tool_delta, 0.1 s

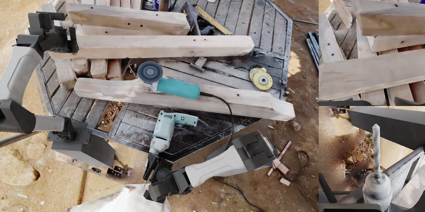R -6 873 144, -53 71 47, -72 -67 20, 59. L -394 687 584, 4 67 74, 100 1 -6, 74. Camera 901, 1 91 41, 100 -1 0

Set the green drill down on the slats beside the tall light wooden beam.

R483521430500506511499 L500500500500500500500
